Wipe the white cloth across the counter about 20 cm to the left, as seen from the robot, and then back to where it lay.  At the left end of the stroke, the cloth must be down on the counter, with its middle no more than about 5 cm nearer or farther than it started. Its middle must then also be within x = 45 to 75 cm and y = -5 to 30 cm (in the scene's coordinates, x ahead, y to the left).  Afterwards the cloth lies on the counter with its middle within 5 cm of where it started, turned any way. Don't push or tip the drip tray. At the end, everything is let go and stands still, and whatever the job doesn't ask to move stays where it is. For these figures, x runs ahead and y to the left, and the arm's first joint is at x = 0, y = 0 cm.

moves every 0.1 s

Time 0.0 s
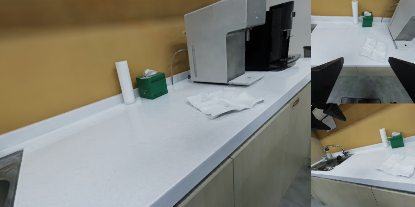C519 R568484333453562563579499561086

R498502504
R492509516498500498500
R485520532496500496500
R481531547495500495500
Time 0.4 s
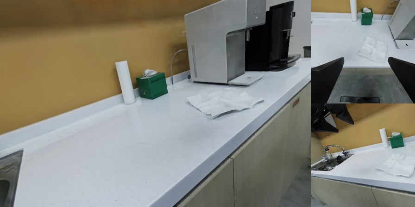C519 R564490341456566561580497560085

R479543557494500495500
R480554564493500495500
R482565566492500494500
R487572564492500494500
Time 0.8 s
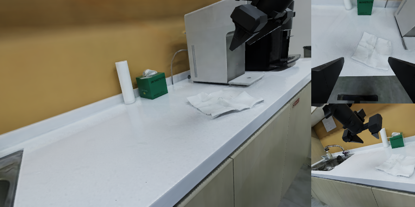C519 R556514366462576553580497560085

R493575558493500495500
R497574550493500496500
R500566540494500497500
R503552528495500498500
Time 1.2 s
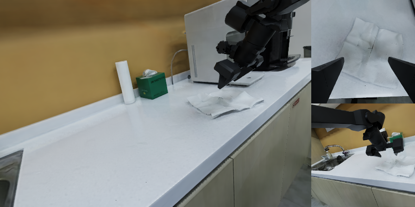C519 R555543384467583546580498560085

R502532515497500499500
R501512506
hold
R499498500
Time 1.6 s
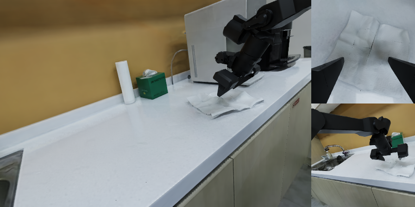C519 R555549387468584544580499560085

hold
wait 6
R501502506
R501504510
R503506512
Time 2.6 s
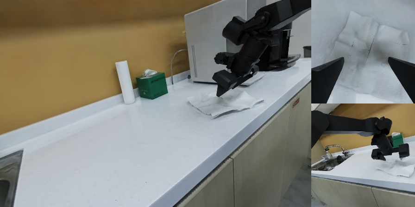C519 R555550389467583544580499561085

R502508511
R502510509
R502512507
R501513504
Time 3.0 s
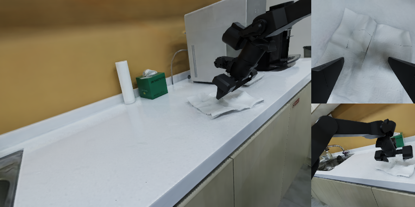C519 R556554393467583544580499561085

R500513503
R500513501
R500511500
R499510499
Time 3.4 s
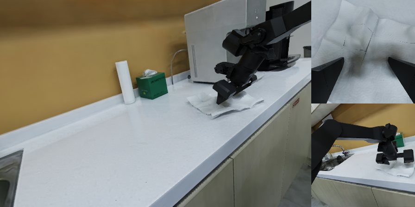C519 R556559393468584544580499561085

R499510499
R496507497
R494506496
R491504493
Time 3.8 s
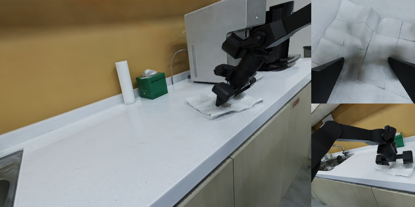C519 R554560392467583545579498561085

R488504491
R487504490
R488504489
R489503490
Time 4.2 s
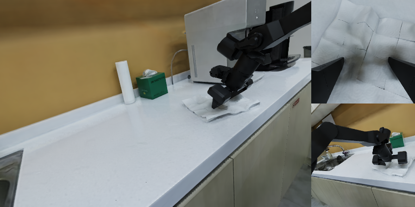C519 R550560389467583545579498561085

R489503490
R488504490
R488503490
R488503490
